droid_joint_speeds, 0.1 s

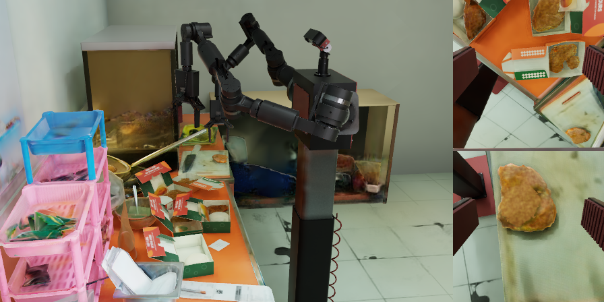R joints -21 -13 -10 -115 133 41 -76, 324 -412 105, 5 45 -89, 98 -18 -4, 84. L joints -21 92 -50 -38 -70 120 -111, 483 58 341, 0 -1 -100, 70 -72 1, 85. Camera 508 1778 859, -10 -93 -34, -99 10 0

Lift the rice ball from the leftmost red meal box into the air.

[0.36, -0.09, 1.02, -0.40, -0.72, 0.87, 2.10, 0.00, 0.00, 0.00, 0.00, 0.00, 0.00, 0.00, 0.00, 0.00]
